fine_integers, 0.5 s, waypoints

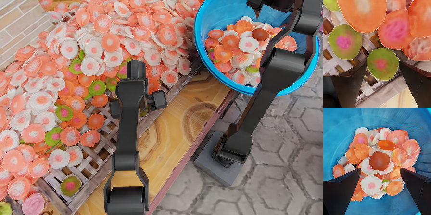R 132 -644 198, 6 -23 -97, -99 -16 -2, 75. L 340 -186 13, 18 -15 -97, -64 -77 0, 60. Camera 97 -2 696, 24 -32 -92, -80 -60 0
13173,-64404,19758,22714,-19407,2937,7512,33968,-18555,1348,28600,-10367,3416,5986

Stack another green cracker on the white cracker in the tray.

13178,-64393,19753,22715,-19426,2947,7533,33497,-17529,2522,28611,-10360,3405,5574
